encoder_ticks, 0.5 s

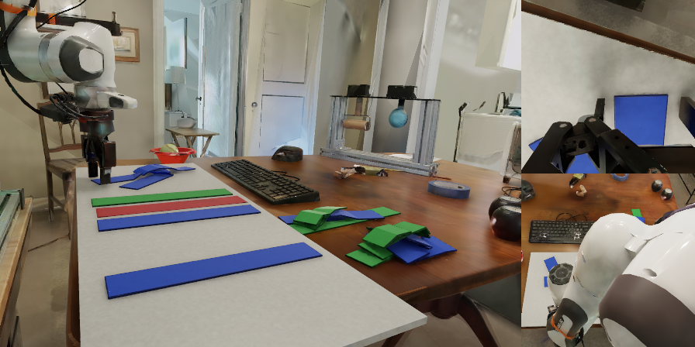R joints 43 8 2 -164 -5 172 31, 241 256 30, -1 0 -100, -31 95 1, 71. Camera 199 -654 249, 46 86 -22, 89 -46 5
2543,2138,2066,182,1996,4001,2403,71

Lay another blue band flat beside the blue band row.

2544,2136,2065,180,1996,4002,2405,71
